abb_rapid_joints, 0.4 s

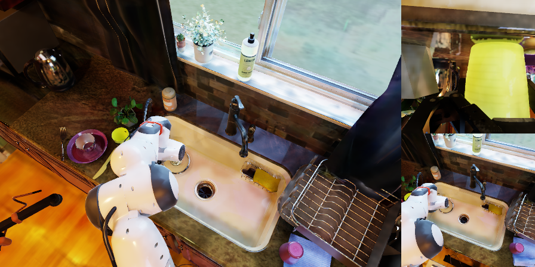R joints 57 44 -15 -103 117 119 -146, 423 628 51, -13 94 -32, -99 -14 -1, 70. Camera 78 -28 1074, 46 29 -84, 54 -84 0
MoveAbsJ [57.2,43.8,-15.3,-102.9,117.0,118.7,-145.9], vmax, fine, tool0;
g_MoveTo 70.1;

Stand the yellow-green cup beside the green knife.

MoveAbsJ [57.4,43.2,-15.3,-103.4,117.0,119.7,-145.6], vmax, fine, tool0;
g_MoveTo 89.8;
